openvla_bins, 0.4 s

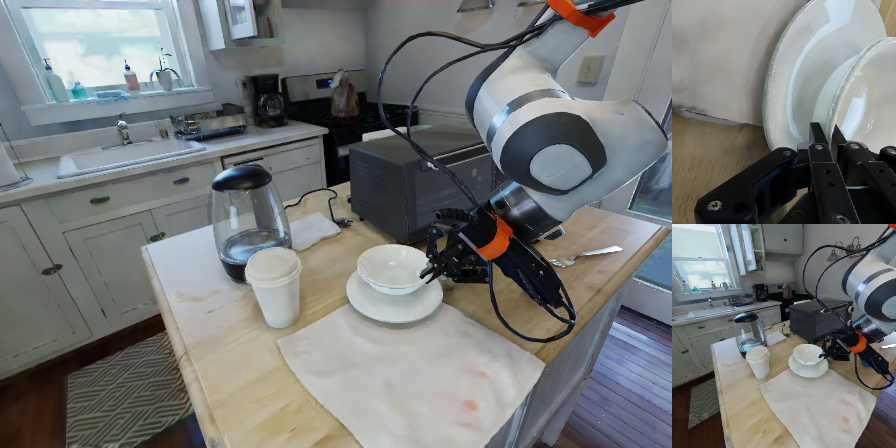R 163 89 571, -51 58 63, -74 -68 3, 8. Camera 404, -6 -89 -46

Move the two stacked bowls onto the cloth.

128 123 126 128 128 128 1
